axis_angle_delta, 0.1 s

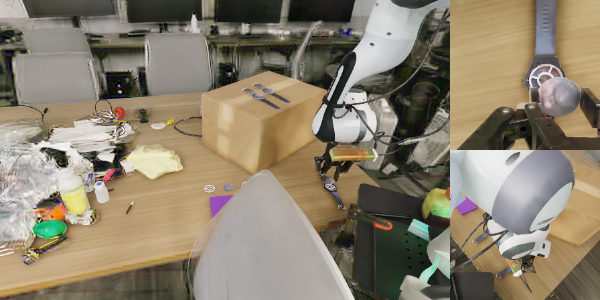R 293 -363 45, 0 0 -100, 87 49 0, 41. Camera 309 544 700, 35 -76 -55, -90 -43 3

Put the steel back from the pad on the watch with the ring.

position: 0.0 0.2 -0.3; rotation: 0.83 0.56 0.01 0.4; gripper: 0.1
